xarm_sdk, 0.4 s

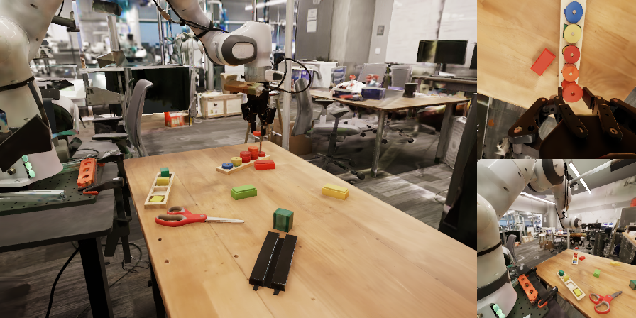R 670 87 106, 2 0 -100, -52 85 -1, 36. Camera 329 -934 389, 24 91 -34, 97 -26 0
arm.set_servo_cartesian([670.2, 87.1, 106.5, -179.3, 1.2, -148.5])
arm.set_gripper_position(387)

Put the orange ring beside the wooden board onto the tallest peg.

arm.set_servo_cartesian([681.0, 97.1, 88.5, -180.3, -0.2, -148.5])
arm.set_gripper_position(253)
